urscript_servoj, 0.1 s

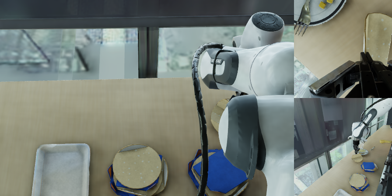R joints -4 54 -2 -89 4 144 -63, 684 -75 85, 0 0 -100, -81 59 0, 3. Camera -10 190 1211, 53 0 -85, -1 -100 0
servoj([-0.0757, 0.9346, -0.0370, -1.5593, 0.0767, 2.5187, -1.1014])
rq_move(246)

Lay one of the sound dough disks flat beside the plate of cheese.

servoj([-0.0751, 0.9253, -0.0372, -1.5735, 0.0770, 2.5227, -1.1013])
